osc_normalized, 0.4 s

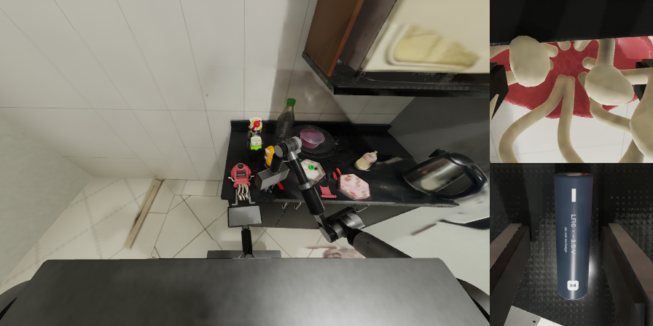R 492 -128 17, 0 0 -100, 44 -90 0, 28. L 471 9 24, 99 9 7, -9 100 0, 52. Base. Head 0 52. Camera 146 1 665, 63 -1 -78, 0 -100 0

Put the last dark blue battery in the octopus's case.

[-0.002, -0.003, -0.011, -0.005, 0.009, -0.001, 0.93, 0.000, 0.000, 0.000, 0.000, 0.000, 0.000, 0.73, 0.000, 0.000, 0.000, 0.000, 0.000]
